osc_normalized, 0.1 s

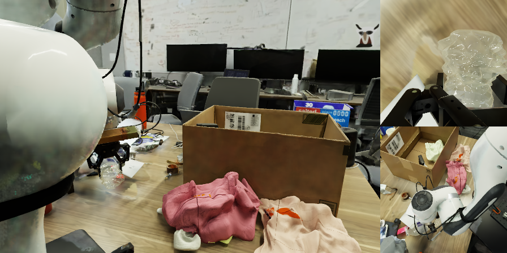R 363 479 91, 3 1 -100, -96 29 -2, 64. Camera 8 -257 469, 68 68 -27, 71 -71 0

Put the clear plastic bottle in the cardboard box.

[0.000, 0.000, 0.017, 0.000, 0.000, 0.000, 0.44]
